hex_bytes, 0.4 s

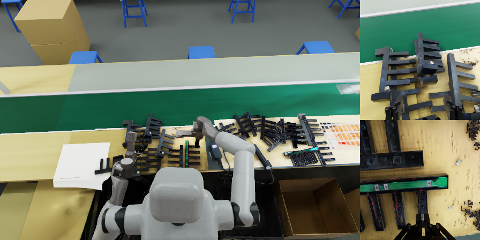R 84 1311 654, -5 100 0, 11 0 99, 4. L -269 1157 591, 9 59 80, 99 1 -11, 70. Camera 1333, -2 83 55, 100 2 0

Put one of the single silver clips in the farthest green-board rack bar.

7FB7FE7FF800800800C81800800800800800800000
